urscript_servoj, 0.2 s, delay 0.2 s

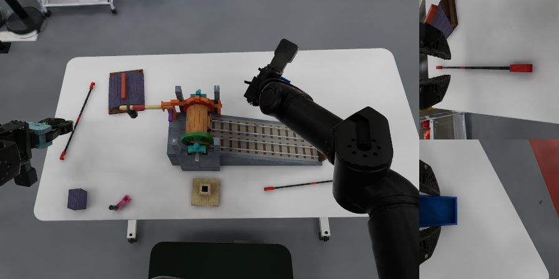R joints -73 -9 101 -38 -132 -1 -56, 688 -199 42, 53 -37 -77, -58 -82 0, 46. L joints -63 74 -89 -80 -97 -16 4, 545 483 58, 66 -12 -74, 18 98 0, 25. Camera 146 -4 860, 39 4 -92, 2 -100 -4
servoj([-1.2744, -0.1568, 1.7597, -0.6664, -2.3013, -0.0240, -0.9697]) # right
rq_move(132) # right
servoj([-1.0950, 1.2905, -1.5454, -1.3884, -1.6901, -0.2773, 0.0662]) # left
rq_move(188) # left

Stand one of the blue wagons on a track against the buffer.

servoj([-1.2991, -0.2027, 1.7538, -0.7554, -2.3020, -0.0358, -1.0117]) # right
rq_move(254) # right
rq_move(191) # left
